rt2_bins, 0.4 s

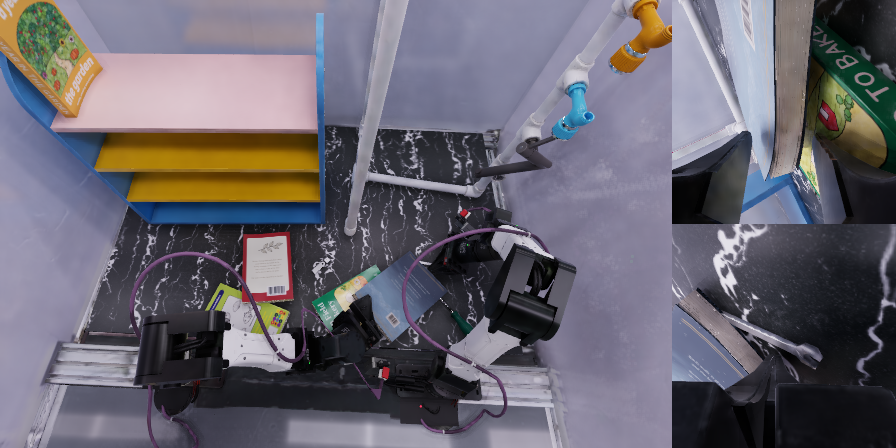R 283 -309 12, 16 56 -81, -23 -78 -58, 0. L 162 -121 53, 55 -65 -52, -32 41 -85, 46. Camera -28 -41 903, 44 0 -90, 4 -100 2

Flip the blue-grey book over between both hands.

0 128 128 128 128 128 128 255 136 118 144 119 121 128 133
